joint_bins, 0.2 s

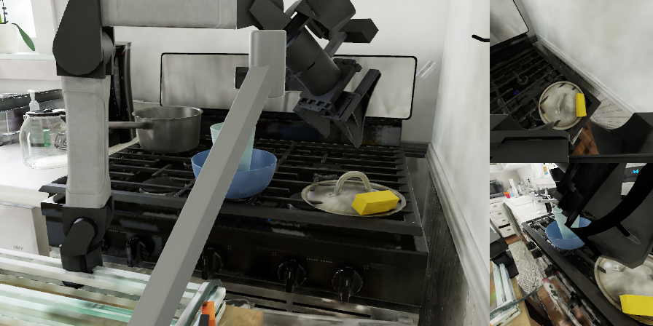R joints -68 95 94 -43 -18 -17, 195 -386 177, 54 -51 -67, -69 -73 0, 74. Camera -511 -434 346, 91 28 -30, 29 -96 0

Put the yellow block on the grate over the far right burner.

124 135 125 139 129 129 255
